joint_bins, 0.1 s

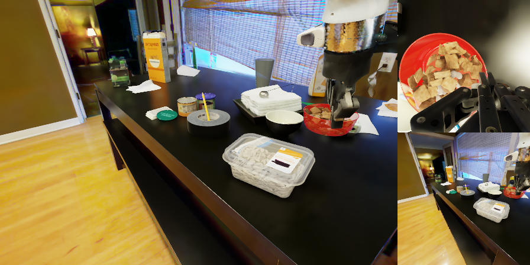R joints -13 -8 19 -167 -30 156 -2, 319 5 133, -1 -24 -97, -59 79 -19, 3. Camera 168 504 339, 72 -53 -45, -62 -78 -5

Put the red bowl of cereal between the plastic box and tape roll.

128 128 128 128 128 128 128 0
